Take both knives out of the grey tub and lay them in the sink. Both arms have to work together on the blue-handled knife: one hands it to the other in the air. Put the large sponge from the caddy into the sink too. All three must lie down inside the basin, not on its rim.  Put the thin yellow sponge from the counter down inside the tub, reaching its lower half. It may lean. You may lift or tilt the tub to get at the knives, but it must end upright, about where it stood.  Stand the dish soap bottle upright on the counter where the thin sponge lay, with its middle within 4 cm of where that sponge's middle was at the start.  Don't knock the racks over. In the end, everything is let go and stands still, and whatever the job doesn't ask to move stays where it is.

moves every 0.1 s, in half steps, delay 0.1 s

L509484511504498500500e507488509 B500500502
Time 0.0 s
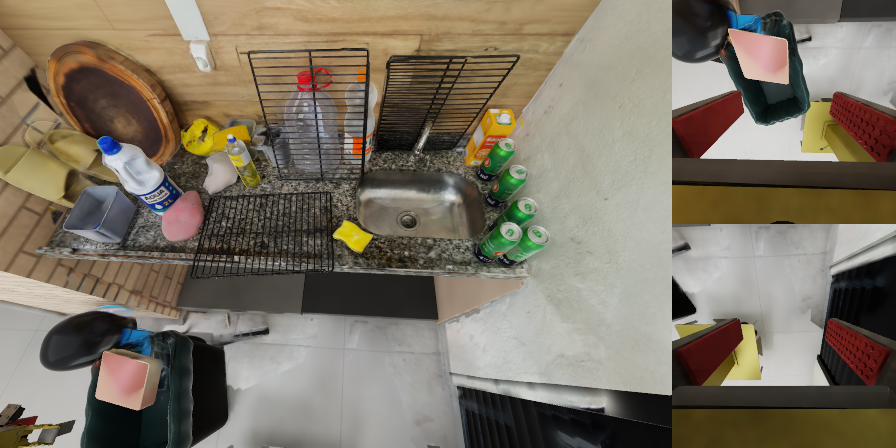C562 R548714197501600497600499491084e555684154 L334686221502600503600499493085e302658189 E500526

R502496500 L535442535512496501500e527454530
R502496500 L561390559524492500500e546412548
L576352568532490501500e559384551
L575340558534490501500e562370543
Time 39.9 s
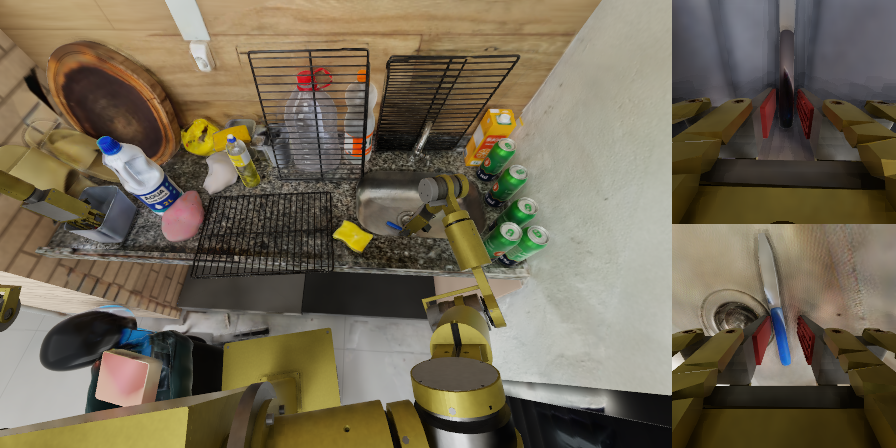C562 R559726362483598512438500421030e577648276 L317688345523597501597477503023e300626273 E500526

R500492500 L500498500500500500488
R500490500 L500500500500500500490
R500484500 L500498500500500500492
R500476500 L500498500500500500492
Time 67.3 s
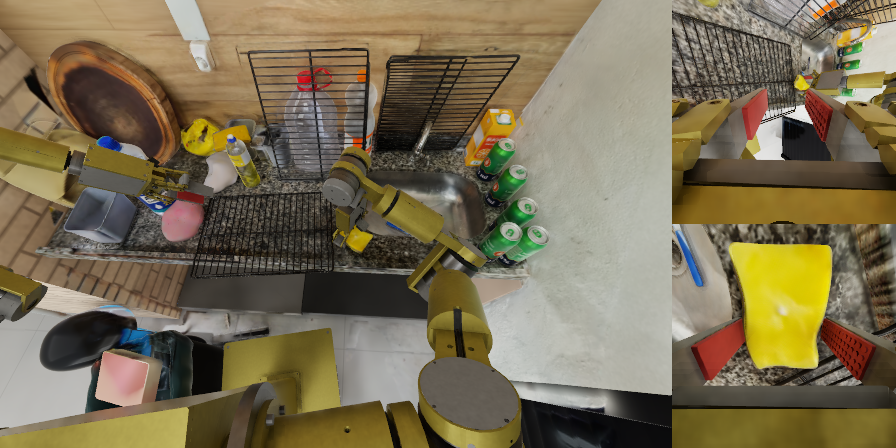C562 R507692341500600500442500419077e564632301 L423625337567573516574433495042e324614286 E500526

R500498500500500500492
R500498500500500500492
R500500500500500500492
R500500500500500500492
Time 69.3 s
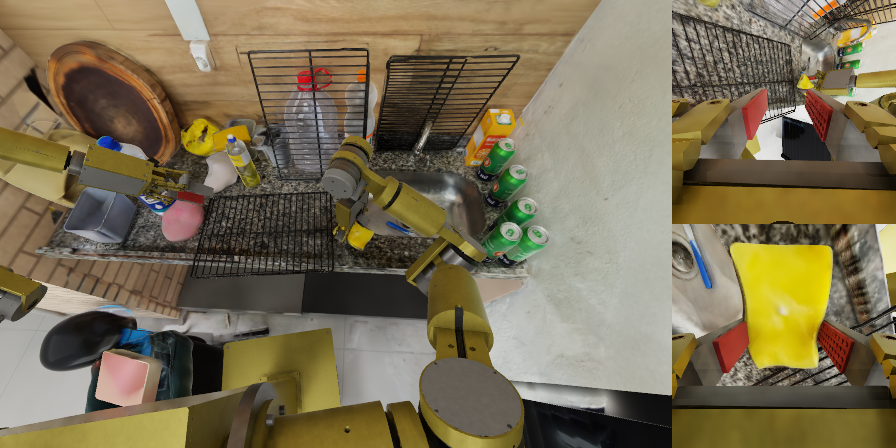C562 R507686341500600499442500419065e563628303 L423625337567573516574433495042e324614286 E500526

R490496503500502502500e496500501
R464488509501510508500e483504504
R429478516503522519500e469510506
R398464520502530529500e457514506
R376450523499536534500e444516508
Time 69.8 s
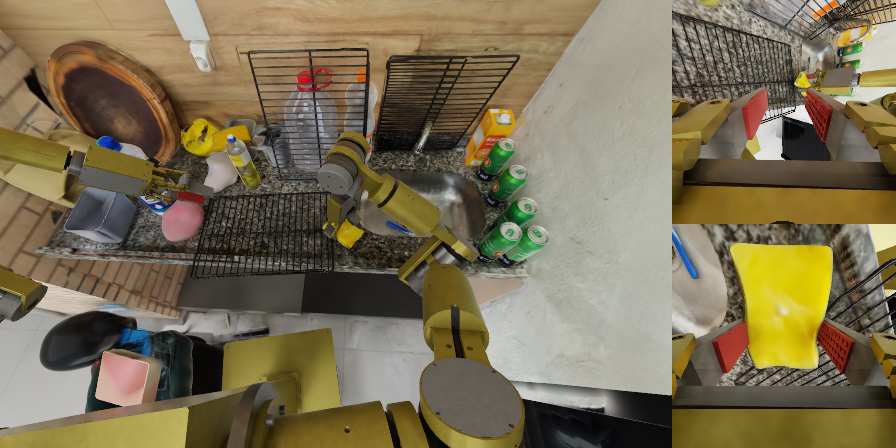C562 R496682343490600501433494426065e558630304 L423625337567573516574433495042e324614286 E500526

R360436523496542540500e434516507
R352424520492546545500e426516506
R350412516485546546500e423514503
R355404510479544548500e419510501
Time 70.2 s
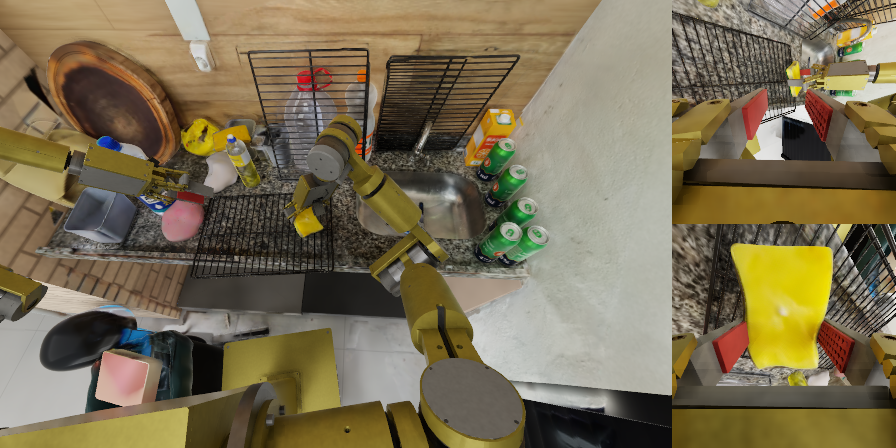C562 R467668348462592505417468453065e544633305 L423625337567573516574433495042e324614286 E500526

R366402506476542545500e422508497
R381404502474536543500e426504496
R399410498474530539500e434502493
R422424497476524531500e444500494
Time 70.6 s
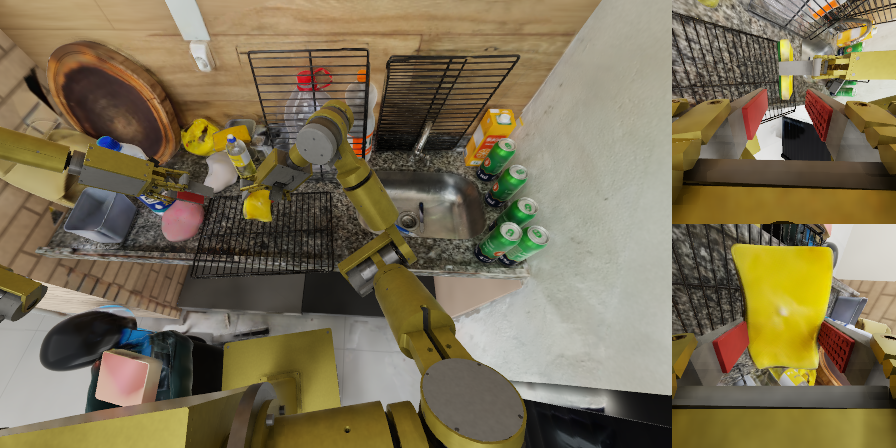C562 R440648349435576505424436488065e529635305 L423625337567573516574433495042e324614286 E500526

R442442496481516522500e458496496
R466466497488510512500e474496496
R488486500495504505500e490500499
R498496500
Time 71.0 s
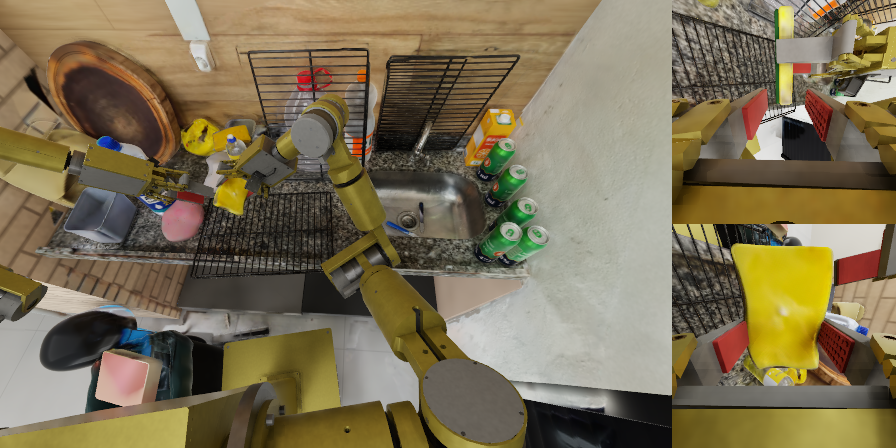C562 R429638349426567504433426504065e521635304 L422625337567573516574433495042e324614286 E500526

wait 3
L502502500
L506506501
L512512504
Re523492507 L515518506
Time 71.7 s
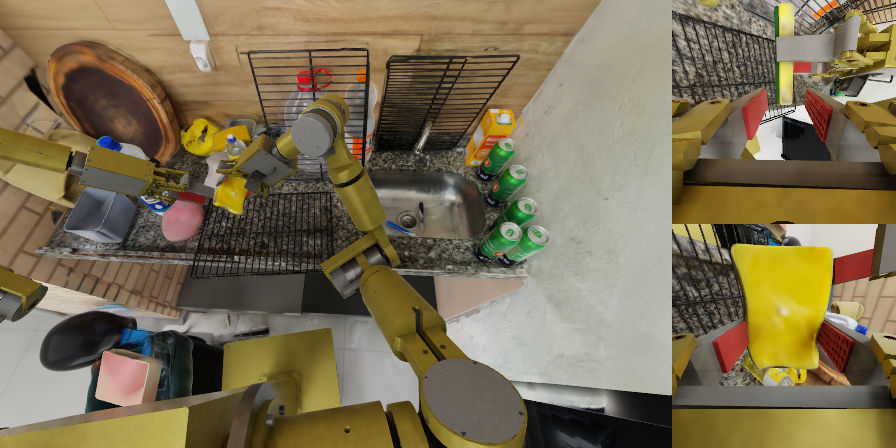C562 R429637349426567504433426505065e521635304 L423626337567573516574433495042e324614286 E500526

Re529492510 L516520504
L516520504
L516520504
L516520504
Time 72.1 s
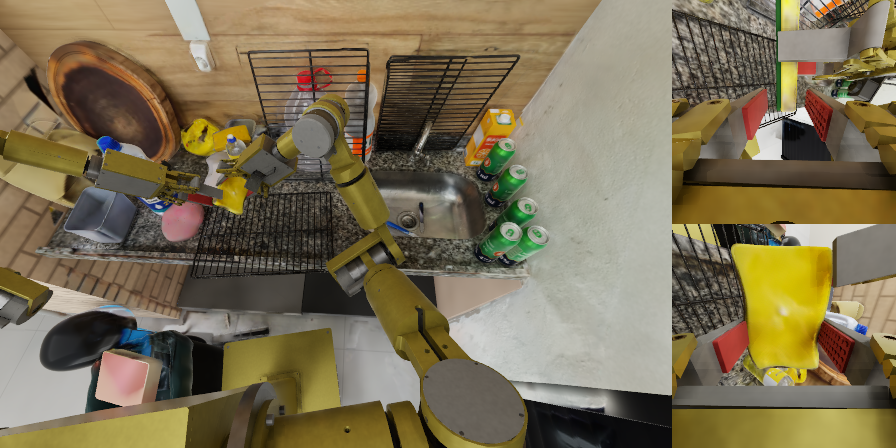C562 R429637349426567504433426505065e524634305 L426630338567573516574433495042e325616286 E500526

L514516504
Re521492507 L510510503e494494501
Re519492507 L504504501500498500495e492492503
L498502502500498502495
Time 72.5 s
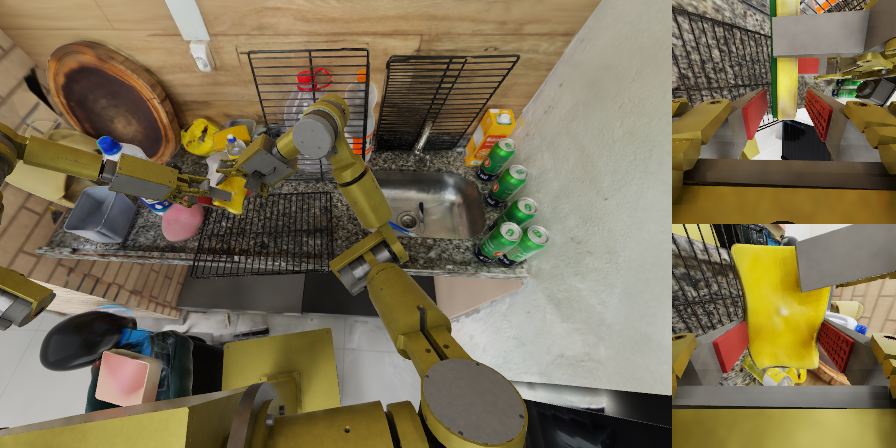C562 R429637350426567504433426505065e525634305 L429633339567573516574433495041e326617286 E500526

L500500500500500500495
L500498500500500500492
L500498500500500500492
L500498500500500500492
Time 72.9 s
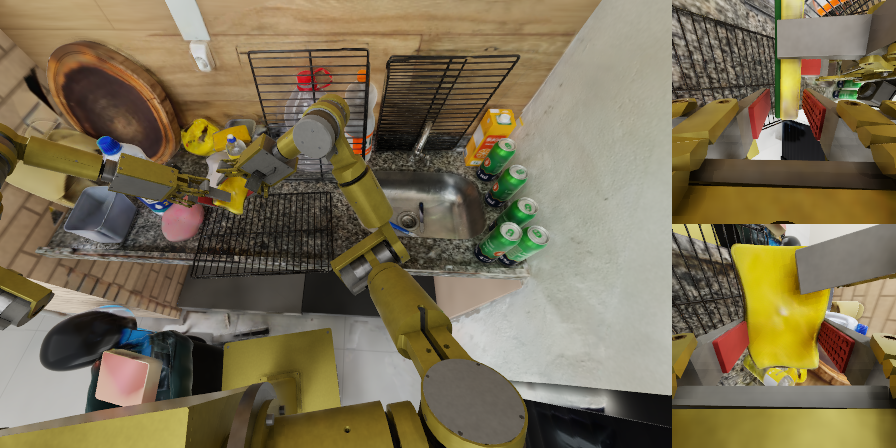C562 R429638350426567504433426505065e526634305 L429634339567573516574433496032e326616286 E500526

L500500500500500500492
L500500500500500500492
L500500500500500500492
L500498500500500500492
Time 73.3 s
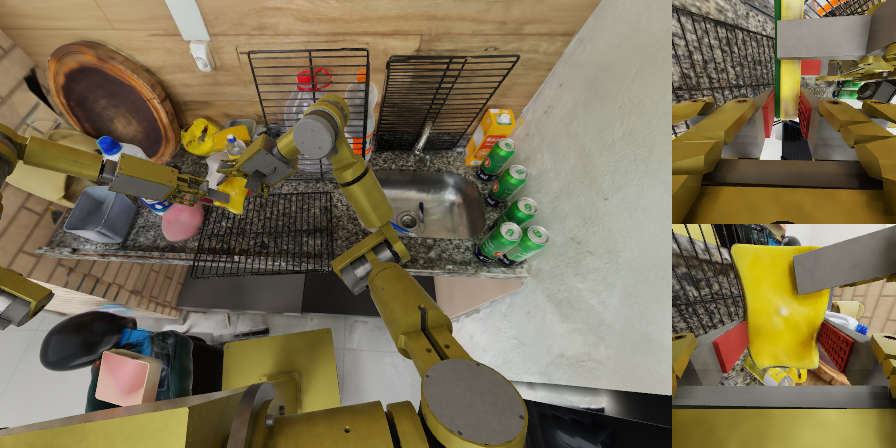C562 R429638350426567504433426505065e526633305 L429634339567573516574433496020e326616286 E500526

L500500500500500500492
L500500500500500500492
L500498500500500500494
L500498500500500500495
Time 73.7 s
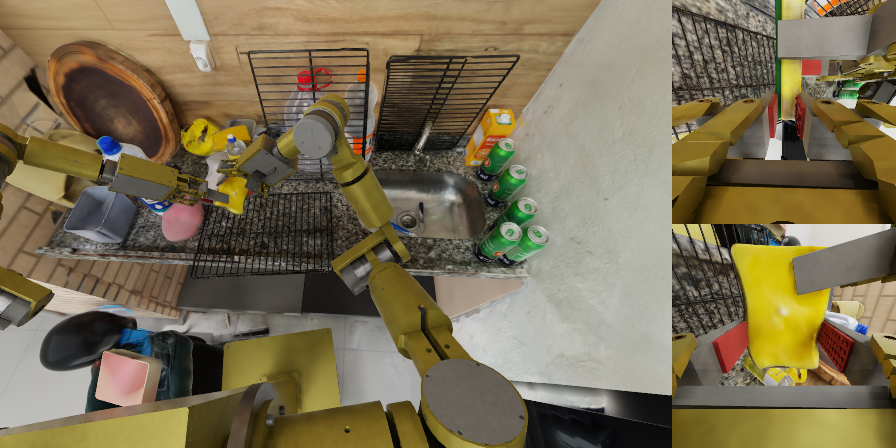C562 R430638350426567504433426505065e526633305 L429634339567573516574433496014e326616286 E500526

L500500500500500500495
R500500500500500500518 L500500500500500500506
R500500500500500500518
R500498500500500500514
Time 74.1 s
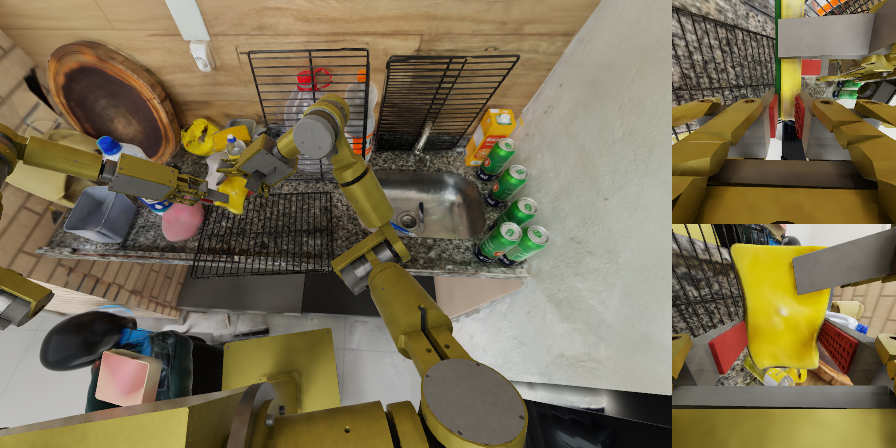C562 R429638350426567504433426505072e526633305 L429634339567573516574433496014e326616286 E500526

R500498500500500500506
hold
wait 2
R500494500 L498496500
R500490500 L496492499
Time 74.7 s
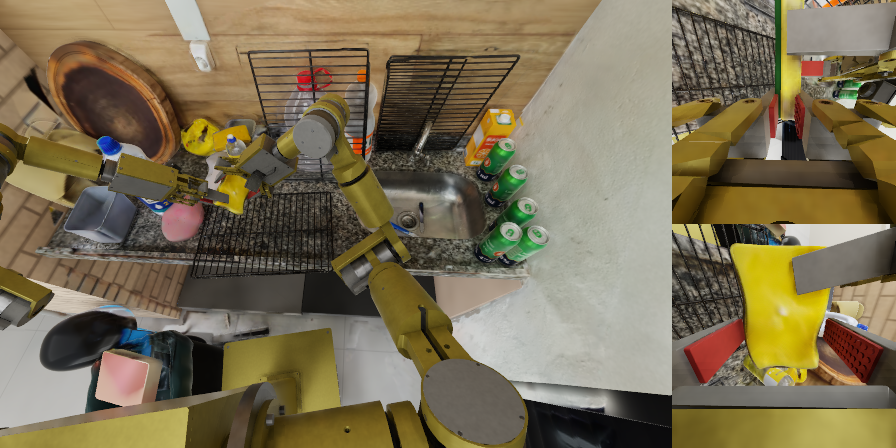C562 R429637350426567504433426505081e526633306 L429634339567573516574433496014e326616286 E500526

R500480500 L494486501
R500474500 L492482501
R500472500 L492482501
R502472500 L490482501
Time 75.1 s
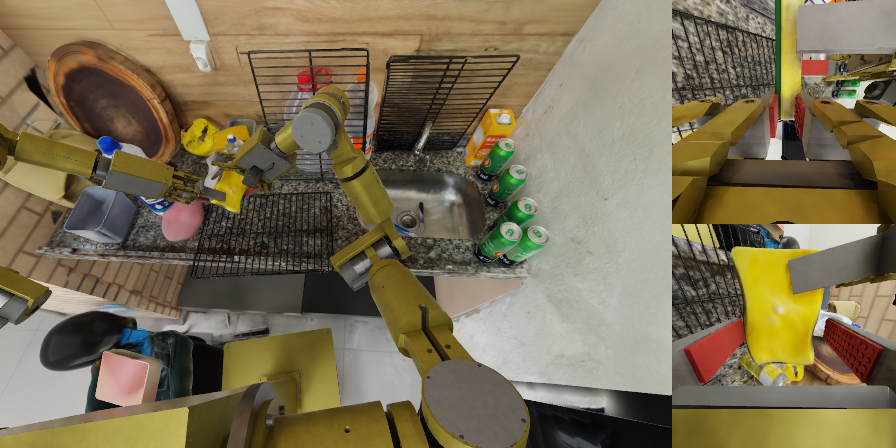C562 R429633350426567504433426505081e526630307 L428631339567573516574433495014e325615286 E500526

R502470500e510474514 L490480501
R502470502e510474514 L492480501
R502472502 L492480501
R500472500 L492482503
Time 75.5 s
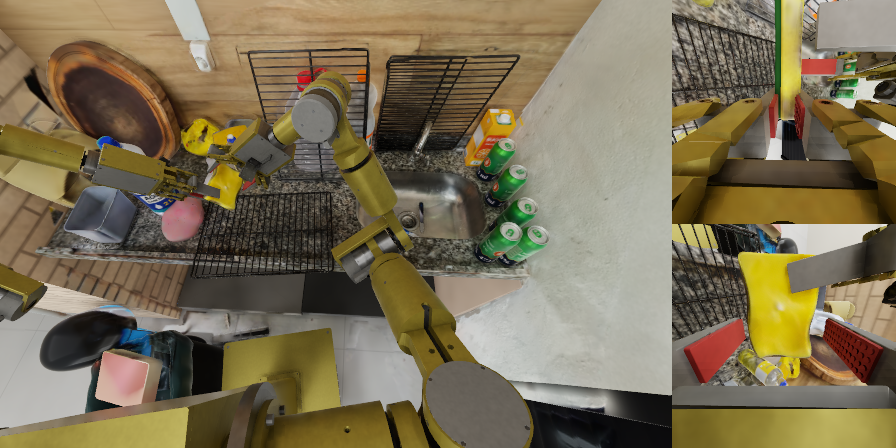C562 R430627350426567504433426505081e527626309 L426627339567573516574433495014e325612287 E500526

R502478500 L492486503
R502484500 L494490501
R500492500 L498494500
hold
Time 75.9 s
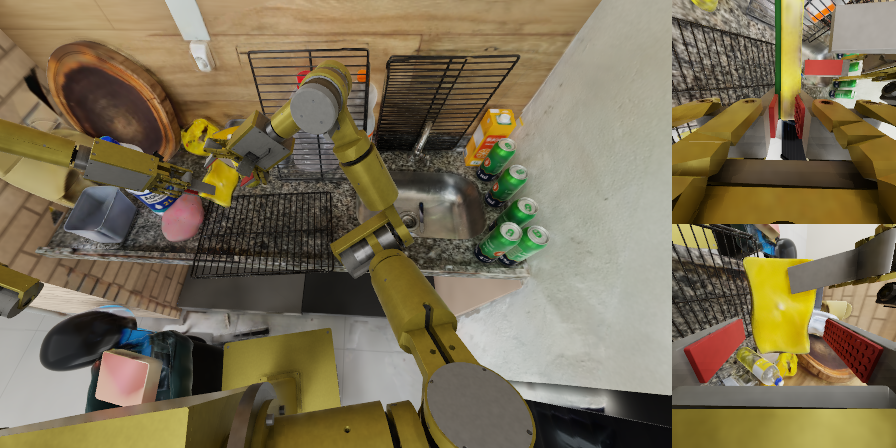C562 R430623350426567504433426505081e526623310 L425625339567573516574433495014e324611287 E500526

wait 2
L480506499501500504500e492500499
L432520499502502512500e471502494
L370536494505504525500e443502488
L316546487506504533500e422502481
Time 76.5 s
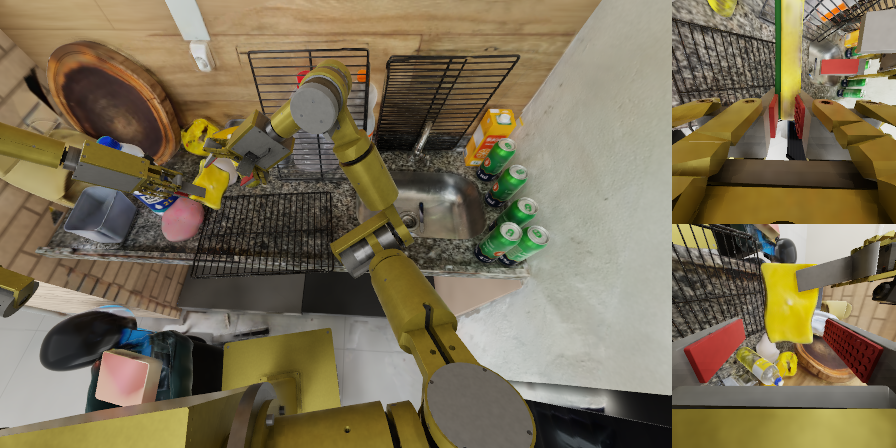C562 R430623350426567504433426505081e526623311 L414628339561578516579439494014e319611286 E500526

L283546476505504539500e409502473
L267540462502506545500e408498467
L270530452502506545500e412496464
L295518447501504538500e420496463
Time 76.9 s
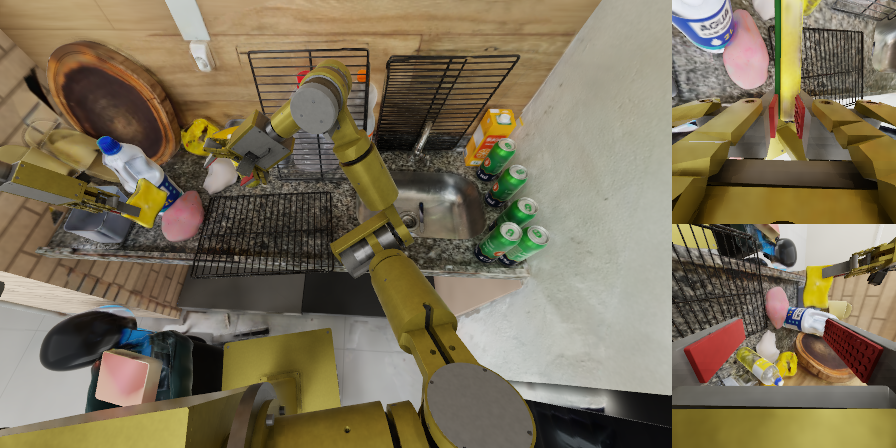C562 R430623350426567504433426505081e526623311 L367637332535592516593466488014e302611281 E500526

L341508454498502530500e438494467
L405502471500500518500e464494481
L465500489501500506500e487498492
L494500497
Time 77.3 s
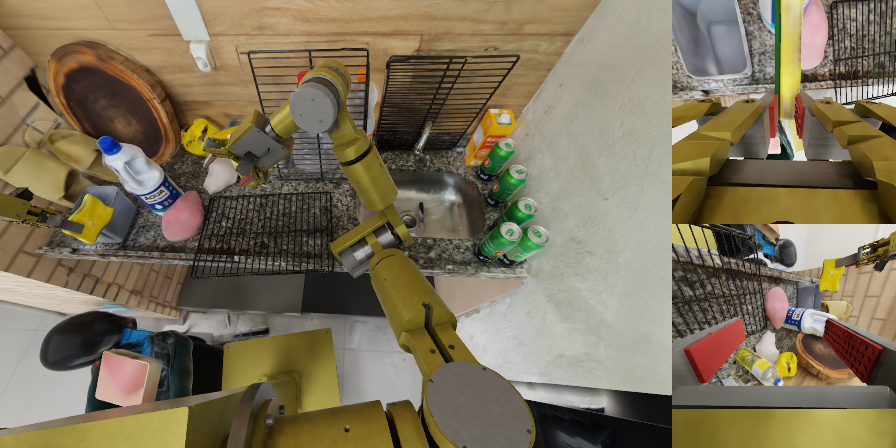C562 R429623350426567504433426505081e526623311 L339639323518597515598484487014e290610275 E500526

hold
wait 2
L490504517500498502500e502496502
L462518555501490506500e502496502
L424536592504482513500e500498500
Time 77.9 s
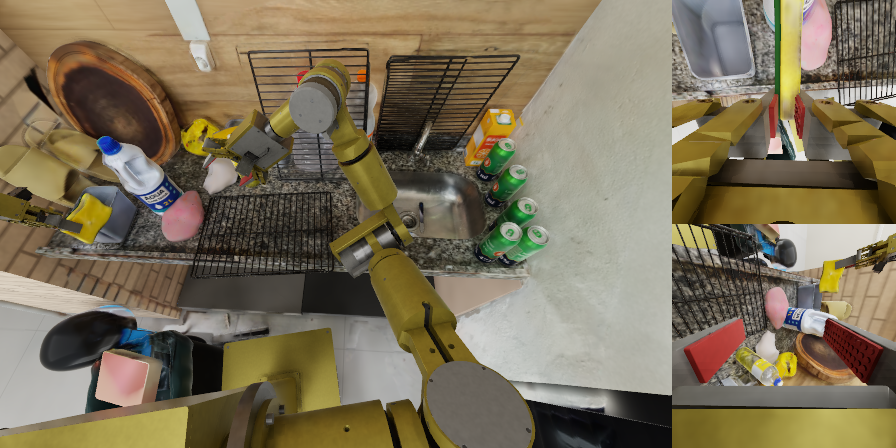C562 R429623350426567504433426505081e526623311 L336640326516597516598486489014e290610274 E500526

L395548600503480519500e498500500
L389548583503484521500e498500500
L420532549502490514500e498500498
L466512515499494506500e500500500
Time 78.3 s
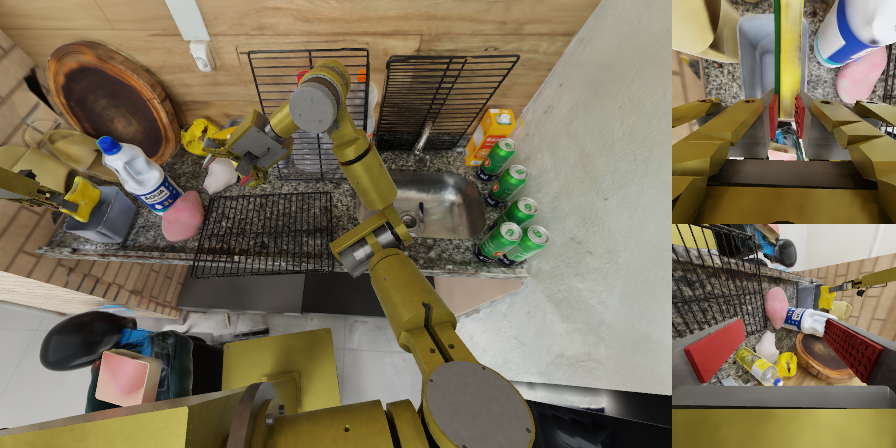C562 R429623350426567504433426505081e526623311 L316649345502598520600498500014e290610275 E500526

L494502501
hold
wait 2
R499504506502500498500e500500500
R499520520511500495500e500504498
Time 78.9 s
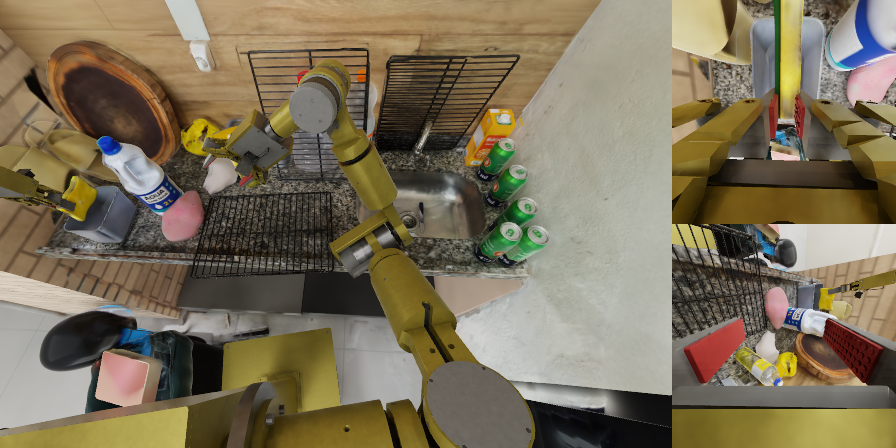C562 R429623350426567504433426505081e526623311 L313650346500598520600500502014e290610274 E500526

R500540540520502491500e501512496
R502560555527502484500e499516494
R503570563535500479500e499520492
R504574569542498476500e499524490
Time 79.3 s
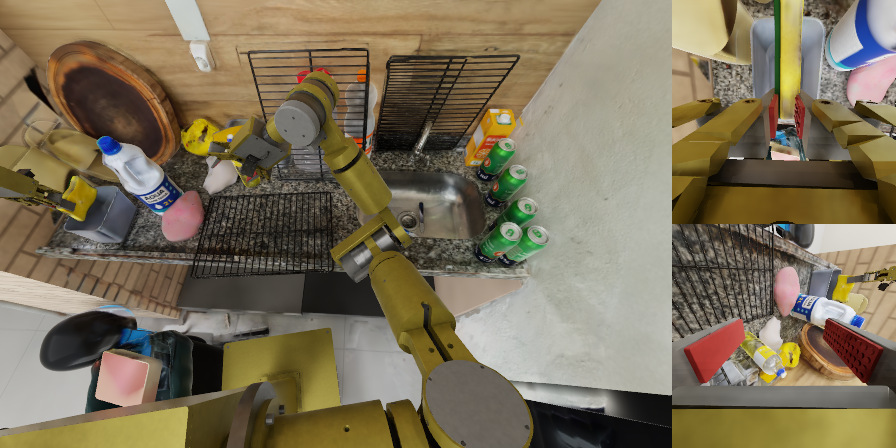C562 R430633360432572517427432492081e526626310 L313650346500598520600500502014e290610274 E500526

R506574570544494472500e500528488
R507566566549490471500e498528486
R504556559551488469500e500530484
R499546548549486469500e498528486
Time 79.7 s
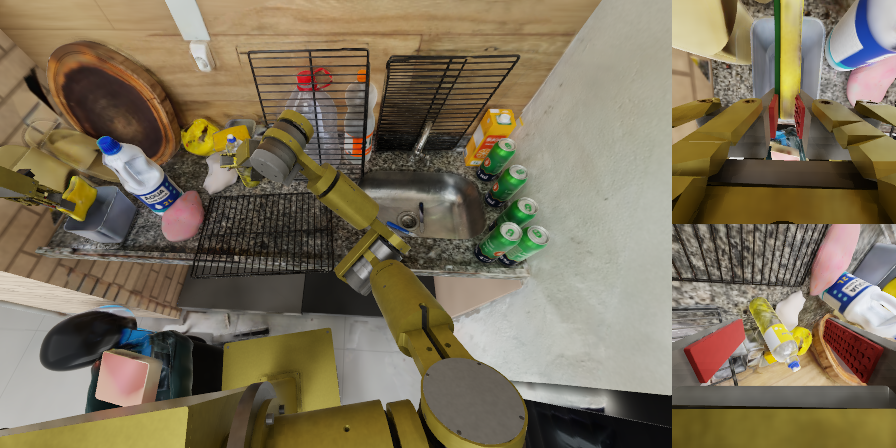C562 R431647375446574541416457468081e526631307 L313650346500598520600500502014e290610274 E500526

R495532538545482470500e498526486
R490522527540482473500e498524486
R487514518535486479500e500520488
R489510508527488484500e499514490
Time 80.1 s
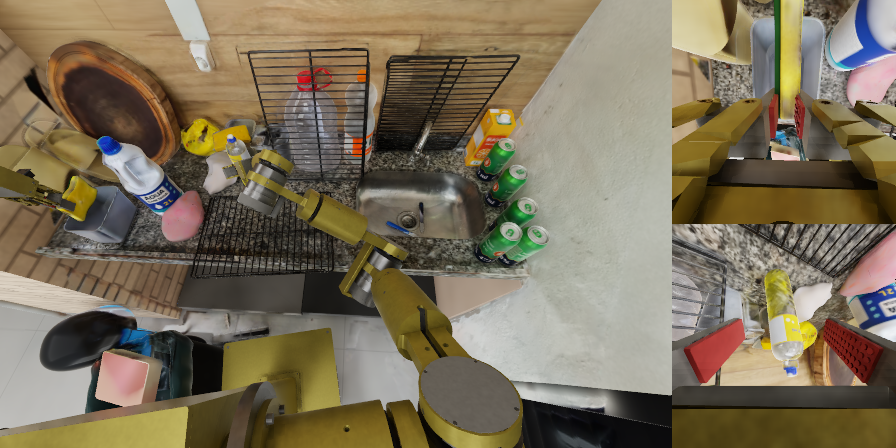C562 R429653383455567559415489448081e525636304 L313650346500598520600500502014e290610274 E500526

R493506503514492490500e499508494
R498502502505498497500e498502498
hold
hold
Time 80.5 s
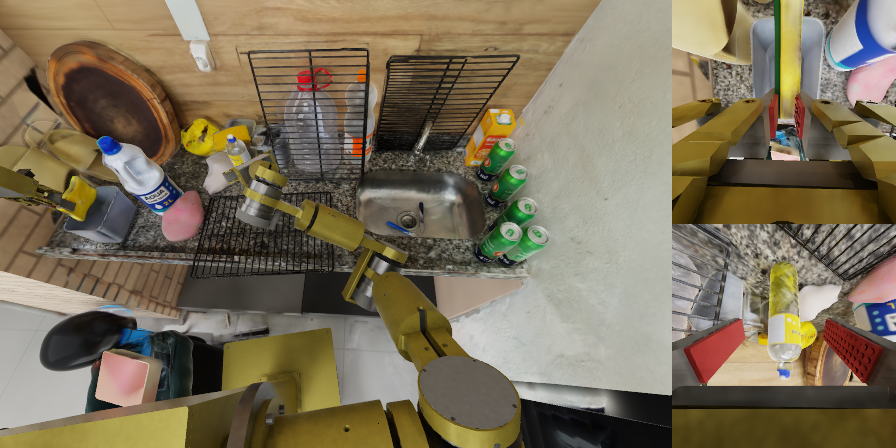C562 R429654384457565563418499443081e525638303 L313650346500598520600500502014e290610274 E500526

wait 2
R497500504 L500504500500500500504
R493502507500498500500 L500508498
R490506515 L499516496
R487508520500496500500 L499520496
